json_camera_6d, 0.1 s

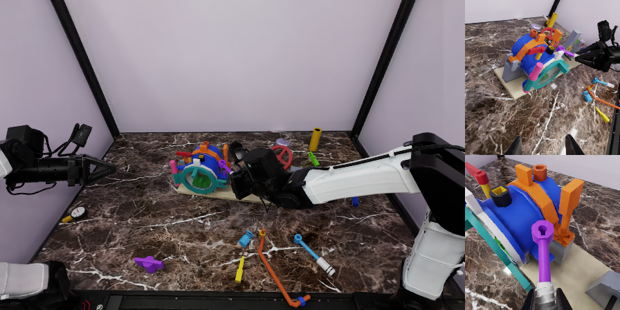R 7 64 692, -49 -10 87, 83 -35 43, 18. L -330 36 610, 83 1 55, 54 14 -83, 39. Camera 634, -2 -76 -65
{"right": {"position": [0.007, 0.064, 0.692], "rotation": [-0.264, -0.930, -0.256, 0.833, -0.354, 0.425], "gripper": 0.018}, "left": {"position": [-0.330, 0.036, 0.610], "rotation": [0.086, -0.990, -0.114, 0.545, 0.142, -0.826], "gripper": 0.039}}

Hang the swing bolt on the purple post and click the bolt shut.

{"right": {"position": [0.012, 0.075, 0.697], "rotation": [-0.285, -0.929, -0.235, 0.833, -0.362, 0.418], "gripper": 0.000}, "left": {"position": [-0.329, 0.036, 0.610], "rotation": [0.086, -0.990, -0.115, 0.545, 0.143, -0.826], "gripper": 0.039}}
